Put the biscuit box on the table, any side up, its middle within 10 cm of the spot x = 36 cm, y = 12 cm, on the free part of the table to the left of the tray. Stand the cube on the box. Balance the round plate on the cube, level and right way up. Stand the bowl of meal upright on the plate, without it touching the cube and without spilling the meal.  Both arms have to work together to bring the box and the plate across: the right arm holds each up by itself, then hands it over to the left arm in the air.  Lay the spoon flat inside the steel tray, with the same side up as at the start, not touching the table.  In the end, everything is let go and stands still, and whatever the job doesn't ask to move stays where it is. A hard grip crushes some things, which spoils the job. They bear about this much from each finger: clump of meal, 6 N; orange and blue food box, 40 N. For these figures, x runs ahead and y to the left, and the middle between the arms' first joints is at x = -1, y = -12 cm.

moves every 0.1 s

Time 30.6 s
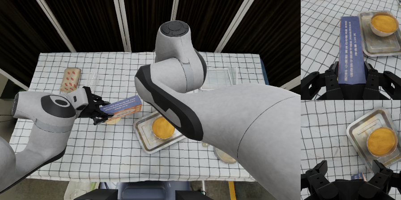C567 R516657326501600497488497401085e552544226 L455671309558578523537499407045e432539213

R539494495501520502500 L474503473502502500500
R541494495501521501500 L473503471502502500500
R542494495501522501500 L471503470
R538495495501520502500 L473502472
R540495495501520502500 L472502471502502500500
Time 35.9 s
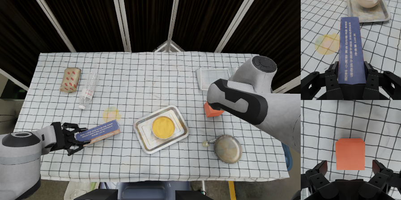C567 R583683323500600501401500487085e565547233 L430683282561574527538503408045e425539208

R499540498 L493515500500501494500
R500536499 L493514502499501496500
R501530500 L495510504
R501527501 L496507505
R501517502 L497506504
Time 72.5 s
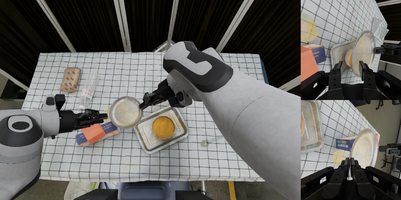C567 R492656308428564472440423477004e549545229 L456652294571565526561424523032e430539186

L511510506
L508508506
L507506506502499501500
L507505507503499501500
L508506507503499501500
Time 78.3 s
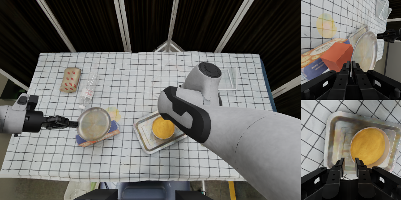C567 R528680307484598490420481444021e551543224 L427657289577563507563422505004e425539205

R504506489503498495500 L486511495499508502496
R502503489501499497500 L488512495499507502496
R500501490 L490514495499506502496
R500500490 L490515495499506501496
R500500491 L490517494499505501496
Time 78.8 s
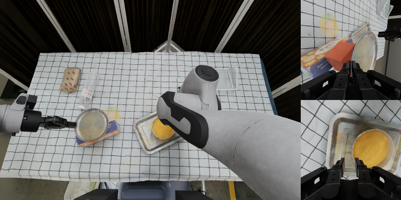C567 R529681307487599491420484443021e551543224 L425658288577563505563422503004e424539208

R500501490 L490515495499505501496
R500501491 L492513495499505502496
R500500494 L493510496499505502496
R501500497 L495508496500505502496
L495508496500505502496
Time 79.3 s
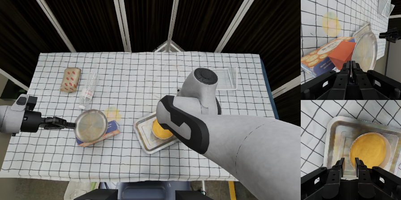C567 R529681304488599491420485442021e551542222 L424660288577563504563422503004e424540211

R502500501 L495508496500505501496
R501500502 L496507497499504501496
L497506498
L498504499
hold
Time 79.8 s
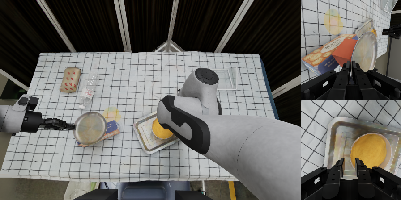C567 R529681304488599491420485443021e551542222 L423662287577564501564423501004e423540213

hold
L501498500
L501498500
L501498500
L501498500
L501498500
L501498500
L501498500
L501498500
R499507500 L501503499499499500496
R498514499 L500508498498499499496
R497521498 L500508498
R496527497 L500508499
R496524496 L500508499
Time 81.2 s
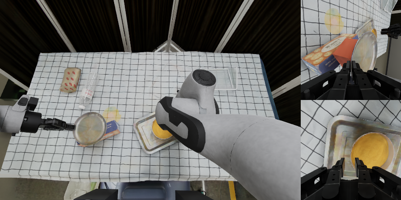C567 R529684304489599492419486442021e550543224 L422663287577564500564423502004e423540214

R497519496 L500507500
R497517497 L500509500
R497517498 L500510500
R496520498 L500509500
R497523497 L500508501
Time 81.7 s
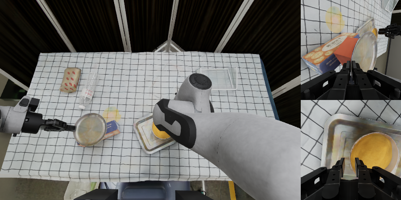C567 R528689304489599491419486443021e547545228 L422664286577563499563423503004e423541215

R498520497 L500506502
R499515497 L500505503
R500510498 L500504503501500500534
R499506499 L500504503501500500534
R499504500 L500504503501499500534
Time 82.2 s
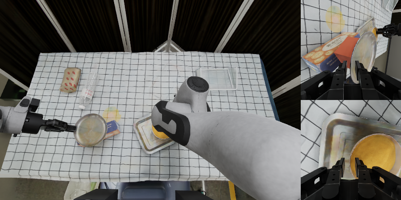C567 R528692303490599491419486443021e545546230 L422665286577563499563423502024e423541216

R499504500 L500504503500499500521
R500504500 L500503504500499500508
R501504500 L500502503
R501503499 L500501503
R501502500 L500501502
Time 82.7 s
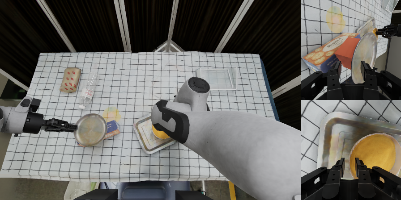C567 R527693303488599491420485442021e545546230 L422666286578563499563422503038e422541217

hold
hold
hold
hold
hold
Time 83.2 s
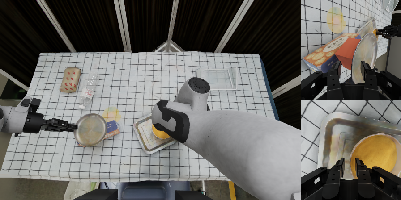C567 R528694303488599491420485442021e545547231 L422666287577563500563423503038e422541217

hold
R499499500500500500479 L494494500
R499499500500500500479 L487488500
R499499500500500500481 L479482500
L473477497
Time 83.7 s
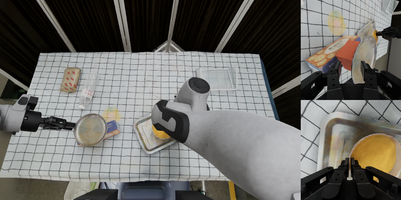C567 R528694303488599491420485442004e545547231 L420664289577564501564423502038e422541217

L467473494
L464471491
R500492500 L460469490497501500540
R500484500 L457468489497501500540
R500480500 L460470489497501500540
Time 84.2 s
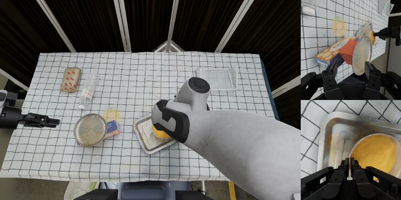C567 R527693304488599491420485442004e545546230 L407655289577563503563423500059e420541216

R499469499 L455468489496501500532
R499460498 L451467489495501500519
R494451496 L455472490495501500507
R489445495 L460478490495501500500
R489452494 L472486490494501500500
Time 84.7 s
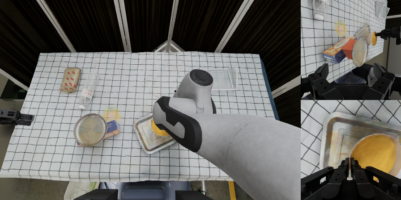C567 R526682305487599491420485441004e550543223 L393644289577563504563422500085e418542216

R486452493 L483493490494502500500
R485453492 L491497489495502500500
R487458492 L494498489495502500500
R484456493 L495498488495502500500
R483454493 L496497488496502500500
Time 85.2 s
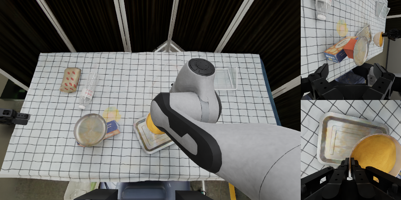C567 R520667304486599491421484441004e555540214 L391644289578563503563422501085e417542218

R484458493 L495497488496502500500
R480458493 L495497490497501500500
R476458492 L496498493
R477464492 L497499496
R472467492
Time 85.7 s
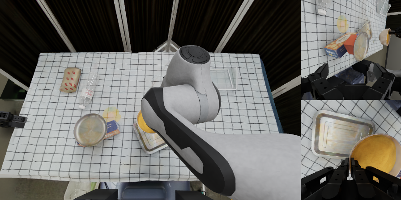C567 R511654303486599491421483441004e558539208 L390643286578563500563422502085e417542218

R467470492500501497496
R470475493500501497496
R466480493500501497496
R463484493500501497496
R467488494499502497496
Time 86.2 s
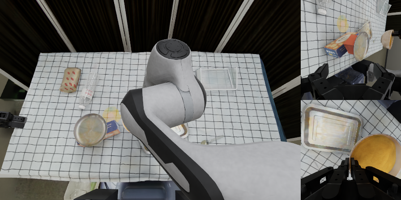C567 R498647300486599492421484441004e557539207 L389643286578563500563422502085e417542218

R462493494499502497496
R459497496499502497496
R462499498498502497496
R458501498498502498496
R455501499498503498496
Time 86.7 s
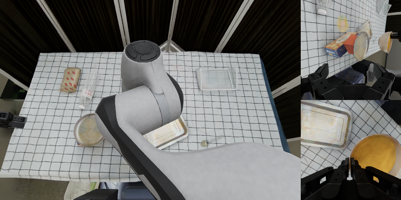C567 R484646298487599492421485440004e552539209 L389643286578563500563422502085e417542218

R459500499498503499496
R455499498499503499496
R453498498499503499496
R457498498499503499496
R455498498499503499496
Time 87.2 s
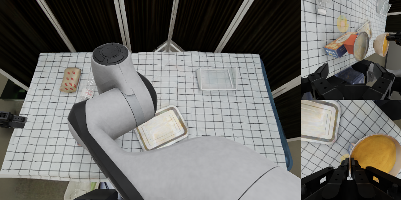C567 R468647296488599492421485440004e546541214 L390643286578563500563422502085e417542218

R456498499499503499496
R458498499499503499496
R469498500499503499496
R474500500499503499496
R479501500499503499496
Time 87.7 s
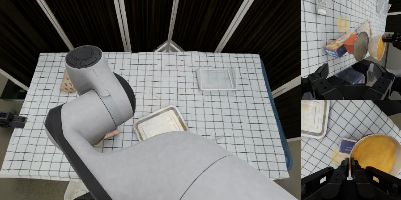C567 R456648295488599492421485440004e540543218 L390643286578563500563422502085e417542218

R480501500499503499496
R481500500499503499496
R484499500499503499496
R487500500499503500496
R491502500499503500496
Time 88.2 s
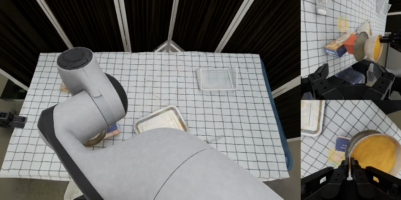C567 R452649295488599491421485440004e537544220 L390643286578563500563422502085e417542218

R493504500499503500496
R493505501
R493505501
R493503501
R494500501
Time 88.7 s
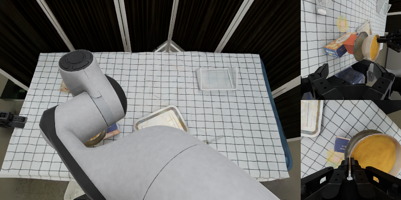C567 R452652295488599490421485441004e536545221 L390643286578563500563422502085e417542218

R494498501
R494496501
R495496501
R497497501
hold
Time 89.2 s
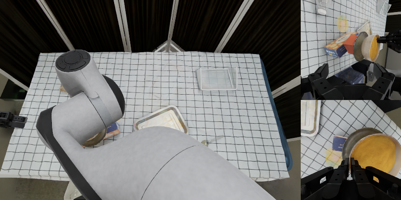C567 R450651295487599491420484442004e535545221 L390643286578563500563422502085e417542218

hold
R502501501
R501501500
R501501500
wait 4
R500503499500500499496
R500506500
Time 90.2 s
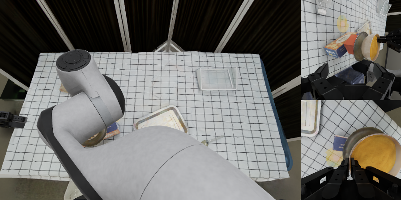C567 R450652295488599491420485442004e535545221 L390643286577563500563423502085e417542218

R500509500501500498496
R500512501
R500509501
R500506502
R501503503
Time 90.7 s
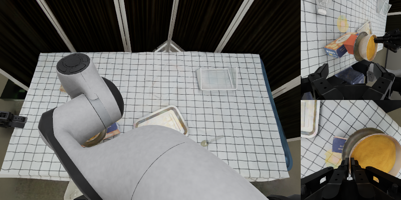C567 R450655294489599490420485442004e534546222 L390643286577563500563423502085e417542218

R501501503
R502502503
R502504503
R502504502
R502504502
R502503501
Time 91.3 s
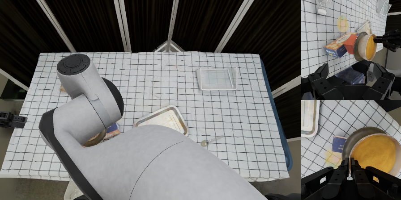C567 R449655295489599490420485443004e533546222 L390643286577563500563423502085e417542218

R503502501
R503502501501500499520
R503502501501500499520
R503502501501500499519
R503502501501499499507
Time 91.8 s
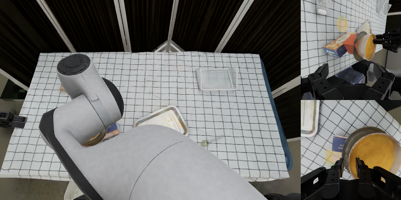C567 R449655295488599491419485443024e533546222 L390643286577563500563423502085e417542218

R503502500
R503502500
R502502499
R502502499
R502502499
R501502499
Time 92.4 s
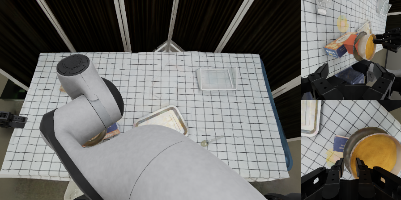C567 R450655295489599491420486442024e533546222 L390643286577563500563423502085e417542218

hold
R501492500
R502482501
R504473502
R506465502
R520467502500495500500
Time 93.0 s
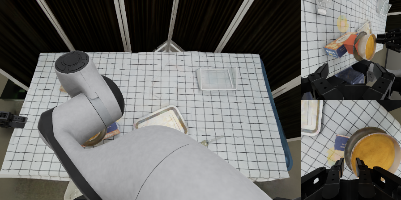C567 R450653296489599492420487442024e534546221 L390643286577563500563423502085e417542218

R533472502500490499500
R545481502500487499500
R553490500500485500500
R558495498500485500500
R545496495500488500500
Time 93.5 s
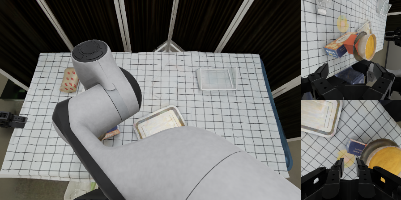C567 R465647299492599493428489432024e542542217 L390643286577563500563423502085e417542218

R543499493500488500500
R543501491500487501500
R547505491501486501500
R539503493501489501500
R540506492501489501514
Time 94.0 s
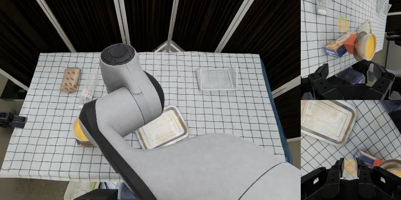C567 R479649298494599492437490423024e548540213 L390643286577563500563423502085e417542218

R541508490501488501514
R545512489501486501513
R536509491501489501500
R538510490501488502500
R539510490502487502500
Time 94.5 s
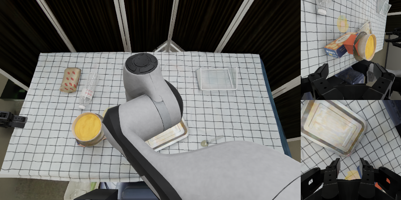C567 R492655296495600492447491416038e553539210 L390643286578563500563423502085e417542218

R544512490502486502500
R537509491502489501500
R538509490501489501500
R539510490501488501500
R544512489502486502500
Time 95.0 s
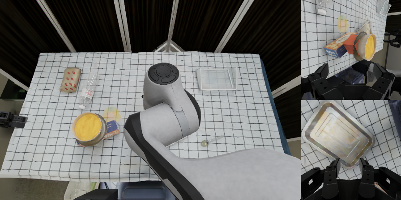C567 R504660294496600493457492410038e556539208 L390643286578563500563423502085e417542218

R536509491502489502500
R538510490502489502500
R539510490501488501500
R543512490502486501500
R535509491501489501500
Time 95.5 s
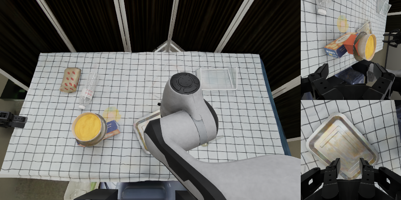C567 R520666292498600494471493405038e561539205 L390643286578563500563423502085e417542218

R536510491501489502500
R538511490501488502500
R543513490502487501500
R535510491502490501500
R536510491502489501500
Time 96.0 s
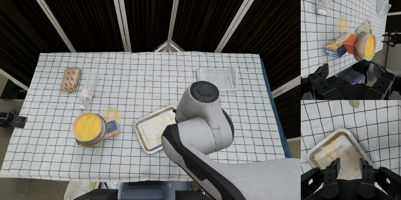C567 R533672290499600494483494402038e564539204 L390643286578563500563423502085e417542218

R537511490502488502500
R542513490502486502500
R535510491501490502500
R536511491501489501500
R537511491501488501500
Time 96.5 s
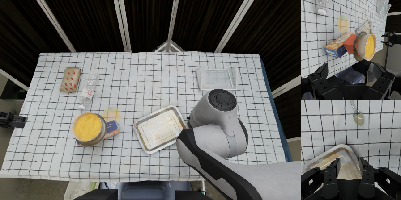C567 R546677287499600495496495400038e566539203 L390643286578563500563423502085e417542218

R542514491502487501500
R534511492501490501500
R536513492501490501500
R538515492501488500500
R542518492501487500500
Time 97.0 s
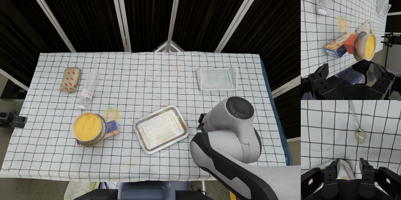C567 R558682285499600497509498400038e568539203 L390643286578563500563423502085e417542218

R536516493501489500500
R535517494500490499500
R532516495500490499500
R530516495500490499500
R528515495500491499500
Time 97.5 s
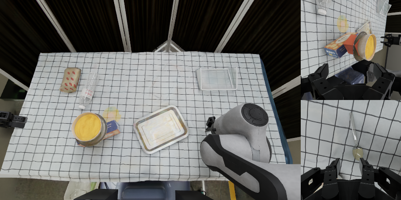C567 R569686284498600499520499402038e569539206 L390643286578563500563423502085e417542218

R524513495500492499500
R520511496500494499500
R516509496500493499500
R515509497500493499500
R515508496500492499500
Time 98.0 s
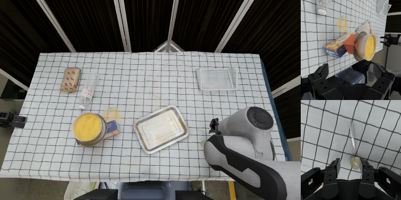C567 R574688283499600500527500404038e568539208 L390643286578563500563423502085e417542218

R516509496500491499500
R516509496500491499500
R513508496499493499500
R510506496499496499500
R508505497
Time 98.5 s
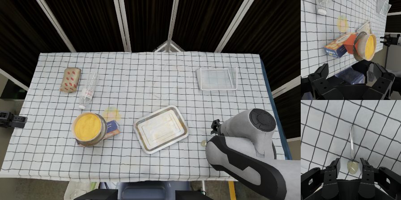C567 R576690283500600500534501406038e568540210 L390643286578563500563423502085e417542218

R507504498
R507504498
R507504498
R506504498
R504503498
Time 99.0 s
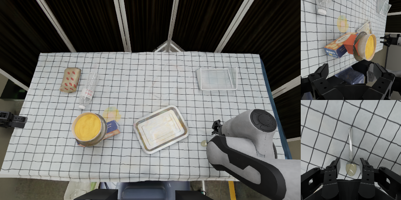C567 R578690282500600500536500407038e568540210 L390643286578563500563423502085e417542218

R501502499
hold
R498500501
R498499501
hold
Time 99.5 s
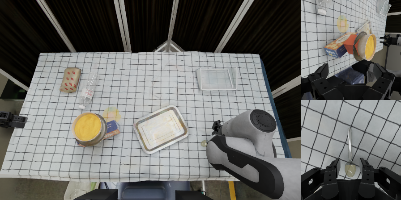C567 R578691282501600500536500407038e567540211 L390643286578563500563423502085e417542218

hold
hold
R499509500
R497518500
R498518499
R497523498
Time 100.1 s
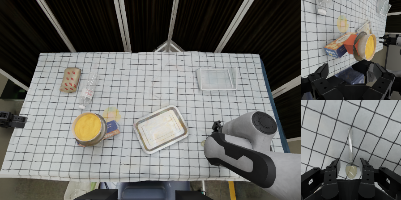C567 R578694282498600501534502406038e565540215 L390643286578563500563423502085e417542218

R496523498498498498500
R495521499499498498500
R496518500499498498500
R498515502
R499512504
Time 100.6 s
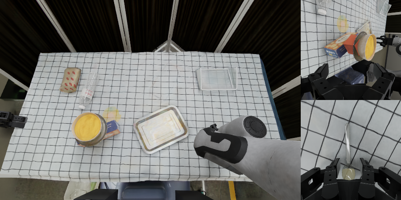C567 R577700280499600500536501407038e558543225 L390643286578563500563422502085e417542218

R501511506
R502510507
R502510507
R502508507
R502505507
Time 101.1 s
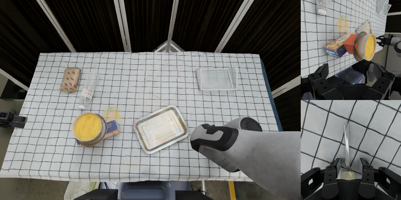C567 R577704280500600500536500407038e556545230 L390643286578563500563422502085e417542218

R501502507
R501500507
R500499507
R500499507
R500499506
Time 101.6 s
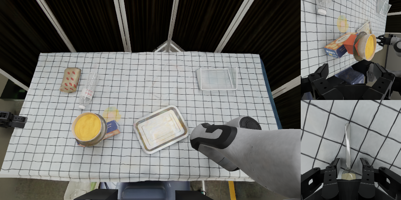C567 R577704281500600500536500407038e556545231 L390643286578563500563422502085e417542218

R500500504
hold
hold
hold
hold
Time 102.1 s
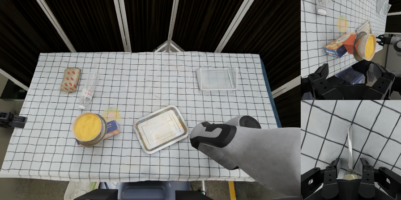C567 R577704282501600500536500407038e555546232 L390643286578563500563422502085e417542218

hold
hold
hold
hold
R499499500500500500462
